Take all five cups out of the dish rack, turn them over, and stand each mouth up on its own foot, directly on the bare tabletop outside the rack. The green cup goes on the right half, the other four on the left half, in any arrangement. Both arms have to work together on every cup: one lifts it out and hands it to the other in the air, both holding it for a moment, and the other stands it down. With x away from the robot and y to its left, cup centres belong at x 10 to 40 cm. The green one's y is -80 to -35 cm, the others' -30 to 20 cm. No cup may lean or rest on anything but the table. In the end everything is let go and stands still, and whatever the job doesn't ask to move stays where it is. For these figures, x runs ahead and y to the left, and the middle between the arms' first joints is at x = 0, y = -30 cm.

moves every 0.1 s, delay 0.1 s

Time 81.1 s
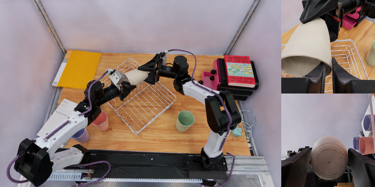C559 R497671384403500525500600496066 L493673368582504557557498418007

R498500500500500500520
R498500500500500500520
R499500500500500500519
hold
R503501501 L499499503
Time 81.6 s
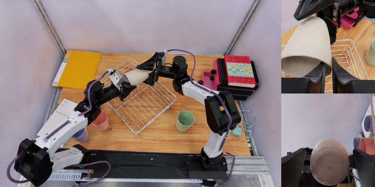C559 R495671384403500525499600497084 L493673368583504556556499417007

R503501501 L499499503
R503501501 L499499503
R513501508500503499500 L487499494499498501493
R523501514501506498500 L475499485498498503493
R521501513501505498500 L477500484498499503493
R528500511504506493500 L476505476493499510493
R530499505508507489500 L480516472487500517493
R530497497511506484500 L482523467480500523493
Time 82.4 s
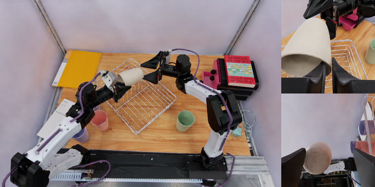C559 R502674389405506531505600496084 L486668362582506557557501418007

R530491491515506481500 L483522463479499526493
R529490486517505479500 L484526459478498528493
R529494484516505478500 L484533456476497531493
R532500484515505477500 L480536456475496532493
R535504485514506476500 L477534458476494533493
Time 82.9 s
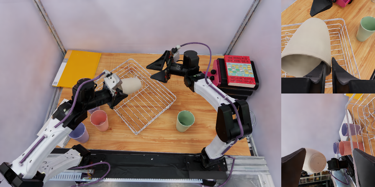C559 R511672386410520539527595513084 L484665348578535552555501416007

R535504484514506476500 L474534459476494534494
R536503484514506476500 L473533458477493534494
R536502483514505476500 L471530458477492533494
R536502484515505476500 L470527457478492533494
R536502485515506476500 L470530461479492533493
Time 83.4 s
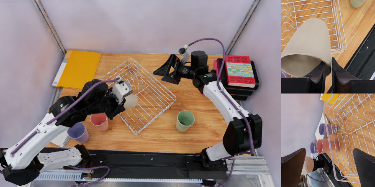C559 R522673381421536549553581525084 L481668332562568540554501416007

R536502484514506477500 L470534464480491533494
R537502484514506477500 L470541470480491533494
R538504484513506476500 L472544474481492533493
R538507485513506476500 L475543482482493532494
R538509485512506476500 L478542486483494532494
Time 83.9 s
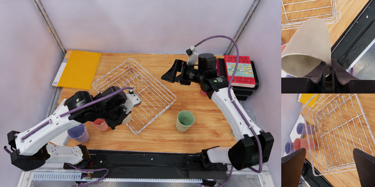C559 R533672376435545561573559535084 L477679322534591524557501418007

R536511485512506476500 L480542490483495531494
R535514485511507476500 L481541491483495531494
R529515488509506478500 L481545492486496526494
R524514491508506480500 L480549490488497521494
R518513492507505481500 L480552490490497517494
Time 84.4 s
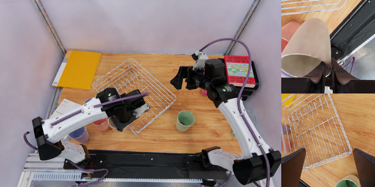C559 R544671372451548573587533537084 L476694321506599510558504418007

R512514493504503486500 L485537492493497512494
R511513493504503488500 L489535496496497508494
R511511495504503489500 L491535496497497506494
R509511494504503489500 L488537495497497506494
R507508495504503490500 L488533495497497506494
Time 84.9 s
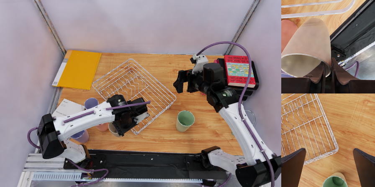C559 R548672371460550577592517536084 L474707320500600506557505418007

R507508495503503492500 L490526496498497505494
R506509496503503493500 L489522496498497505494
R506510496502502494500 L488520495497497506494
R504509497502502494500 L486519494497497507494
R503507498502501495500 L485517494497497507494
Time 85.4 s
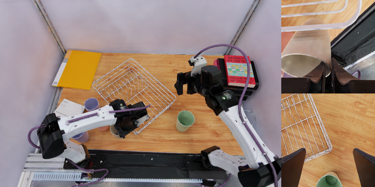C559 R549673370466550580593508535084 L476714321502600507558505418007

R502507498502501495500 L484517494496497507494
R502507497503501496500 L484518493496497508494
R502507497503501496500 L484517493496498508494
R502506497502501497500 L484514493496498508494
R501504499 L483511492496498508494
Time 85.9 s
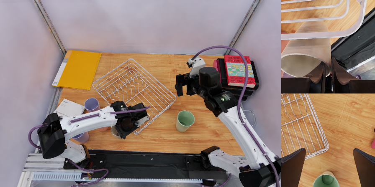C559 R550674370469550581594502535084 L476717321503600508558505419007

R501503500 L483509492496498508494
R500503499 L482509492496498509494
R500503499 L481509491496498509494
L483507492496498508494
L487504494497498506494
